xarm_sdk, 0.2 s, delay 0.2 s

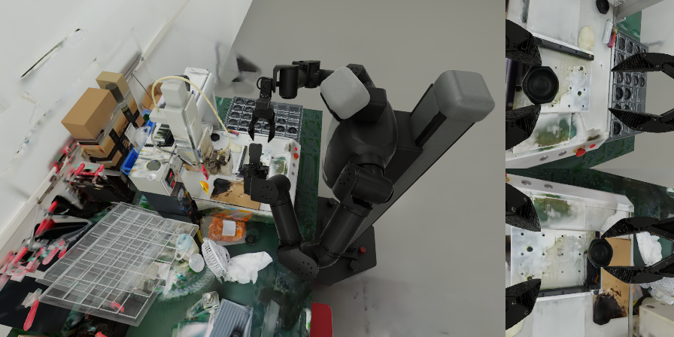R 368 -92 292, 0 47 -88, 100 0 1, 63. L 365 31 261, 6 -74 -67, -100 -8 0, 52. Camera 259 670 1201, 11 -55 -83, -98 -19 0
right.set_servo_cartesian([368.4, -92.5, 292.1, 179.7, -28.2, 90.3])
right.set_gripper_position(577)
left.set_servo_cartesian([364.5, 31.3, 261.4, -180.0, -47.7, -85.5])
left.set_gripper_position(477)

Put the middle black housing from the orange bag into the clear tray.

right.set_servo_cartesian([368.4, -93.0, 292.0, 179.7, -28.2, 90.3])
right.set_gripper_position(584)
left.set_servo_cartesian([367.4, -56.8, 260.8, -180.1, -47.8, -89.8])
left.set_gripper_position(366)
